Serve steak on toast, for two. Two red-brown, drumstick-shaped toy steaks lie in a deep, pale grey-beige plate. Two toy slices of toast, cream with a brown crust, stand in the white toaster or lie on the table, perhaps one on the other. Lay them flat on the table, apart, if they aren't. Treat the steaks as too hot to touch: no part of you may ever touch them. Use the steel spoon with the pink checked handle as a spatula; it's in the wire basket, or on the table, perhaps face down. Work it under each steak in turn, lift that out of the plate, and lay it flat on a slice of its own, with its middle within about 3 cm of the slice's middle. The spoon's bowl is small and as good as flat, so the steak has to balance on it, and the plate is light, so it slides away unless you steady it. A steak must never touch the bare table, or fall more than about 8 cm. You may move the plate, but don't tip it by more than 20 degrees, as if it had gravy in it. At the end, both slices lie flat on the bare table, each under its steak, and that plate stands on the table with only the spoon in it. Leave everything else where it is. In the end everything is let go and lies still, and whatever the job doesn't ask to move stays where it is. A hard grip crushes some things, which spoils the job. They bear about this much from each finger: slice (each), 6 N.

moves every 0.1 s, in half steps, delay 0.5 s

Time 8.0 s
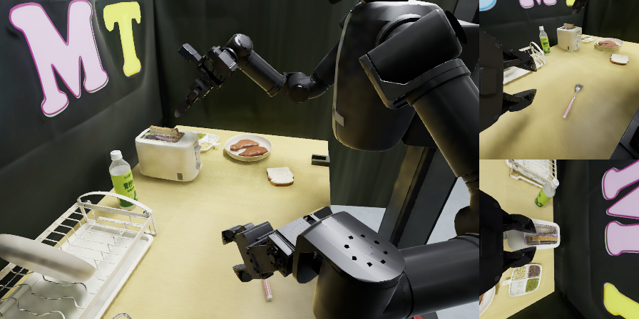C532 R442606495436575516525500597035e552583501 L495629356462574555534567433048e592576323

L512506504487530517500
L508506506487530519500e513484489
Re500490532 L516508505487532517500e527454468
Re501488540 L521512506486534515500
R502502506 L528518507486536513500
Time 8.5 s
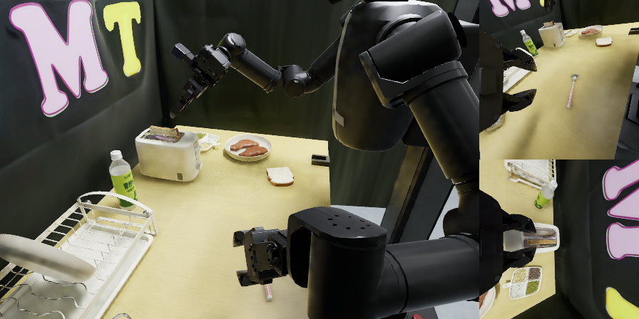C532 R440606493437576516525500597035e549579505 L499632356468576556505561421048e590576322

L529518509487536513500e516428461
L528518507489534512500e511434465
Re501484540 L528520503489534512500
Re500482544 L527518506490534514500
R502504506 L526518508490534514500
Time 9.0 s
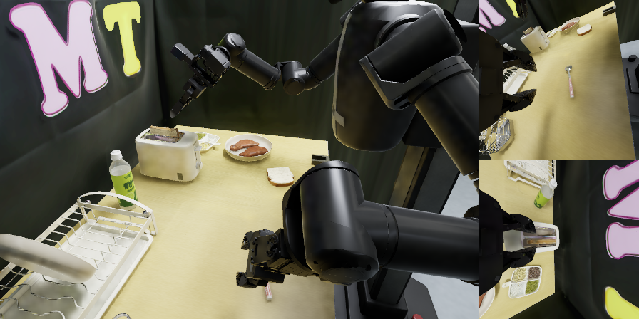C532 R440605493437576516524499597035e549577509 L502634357470577557475551418048e593569318

L526518508490534514500
L523516507490534514500
Re500484532 L525516506492534513500
Re499480534 L523516507494534513500
R500500506 L516512505496520506500
